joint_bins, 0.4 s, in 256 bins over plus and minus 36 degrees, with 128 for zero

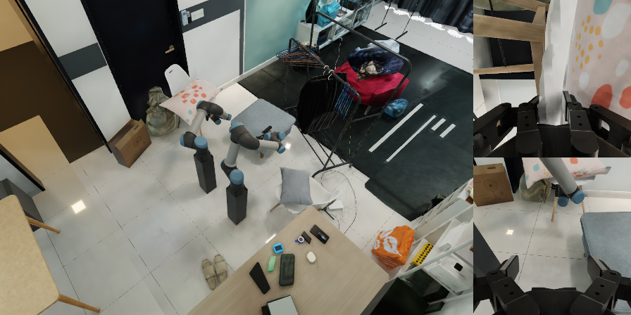R joints -191 -77 113 -104 -39 -118, 499 -17 760, -9 81 -57, 99 10 -1, 82. L joints -151 -10 63 -53 35 -270, 526 932 418, 9 100 -1, 0 1 100, 20. Camera -817 -1176 2728, 39 45 -80, 75 -66 0

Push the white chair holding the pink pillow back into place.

128 128 128 128 128 128 247 129 134 110 139 129 128 0
